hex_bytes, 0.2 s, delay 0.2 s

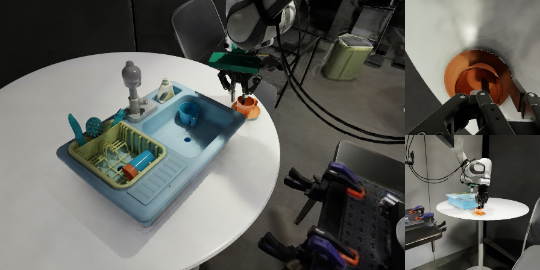R 162 476 683, 13 99 -7, -90 15 41, 28. Camera 524, 6 69 72, 100 -9 0

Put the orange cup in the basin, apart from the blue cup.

800800800800800800AB5
